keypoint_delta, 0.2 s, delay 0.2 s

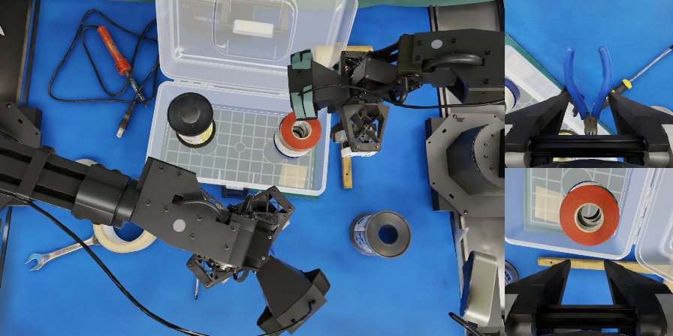R 163 544 183, -14 99 -1, -5 1 100, 37. L 14 537 -4, 8 100 0, -75 6 -66, 43. Camera 669, 5 98 19, 100 -5 0

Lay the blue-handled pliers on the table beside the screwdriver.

R438507471530502497530502512 L505528476523498531464504466
